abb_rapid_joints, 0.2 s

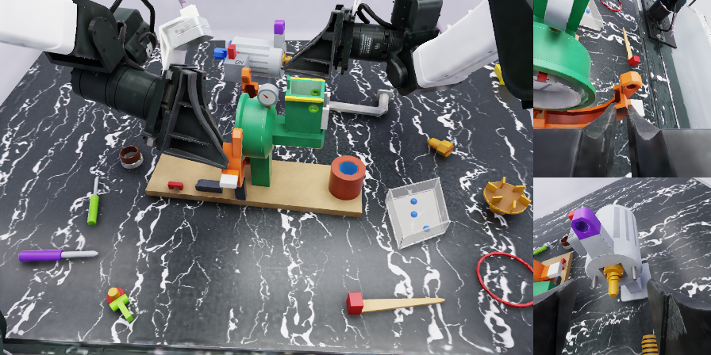R joints 14 140 91 51 -66 22, 507 -16 112, 17 99 0, 93 -16 -34, 75. L joints -15 102 64 -42 77 46, 247 74 136, -23 -95 -21, -84 8 54, 12. Camera -104 -8 483, 67 5 -74, 6 -100 -2
T_ROB_R: MoveAbsJ [13.8,140.3,90.5,51.2,-66.0,22.3], vmax, fine, tool0;
T_ROB_R: g_MoveTo 75.4;
T_ROB_L: MoveAbsJ [-15.0,102.0,63.7,-42.5,77.5,46.1], vmax, fine, tool0;
T_ROB_L: g_MoveTo 11.6;

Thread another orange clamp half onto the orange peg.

T_ROB_R: g_MoveTo 75.8;
T_ROB_L: MoveAbsJ [-13.3,109.5,71.9,-63.5,79.8,66.9], vmax, fine, tool0;
T_ROB_L: g_MoveTo 0.0;
